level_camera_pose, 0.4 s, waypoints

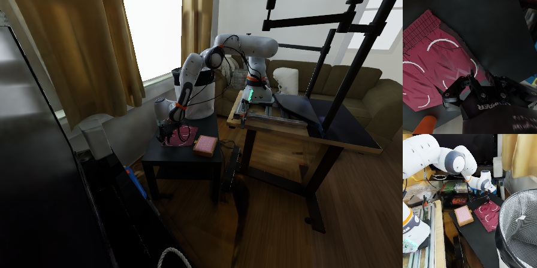R -269 717 959, 0 100 0, -66 0 -75, 40. Camera 744, 0 55 83, 100 0 0
R433679490500600500434500425040

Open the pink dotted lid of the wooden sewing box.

R452666491534594495413529461040
